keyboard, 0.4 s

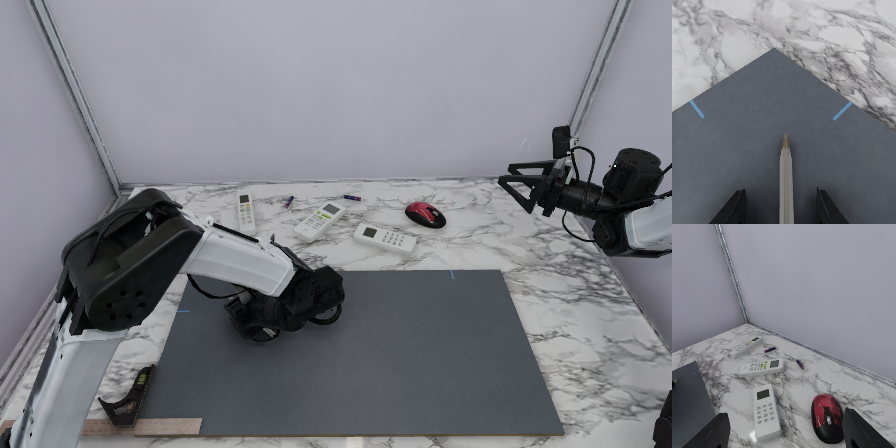R 314 445 651, -82 -1 57, 56 19 81, 68. L -189 629 507, -61 57 55, 67 2 74, 40. Camera 656, -1 65 76, 100 1 0

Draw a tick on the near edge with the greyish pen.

L> w1 x1
